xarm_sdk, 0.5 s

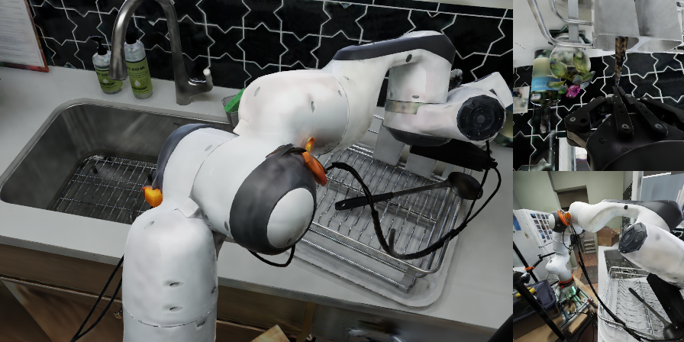R 774 216 217, 62 53 -57, -60 80 8, 5. Camera 1 -210 848, 37 57 -73, 84 -55 0
arm.set_servo_cartesian([774.4, 216.2, 216.8, 171.7, 54.6, -149.8])
arm.set_gripper_position(46)

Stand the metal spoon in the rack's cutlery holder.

arm.set_servo_cartesian([772.1, 208.5, 176.7, 172.8, 55.2, -150.0])
arm.set_gripper_position(0)
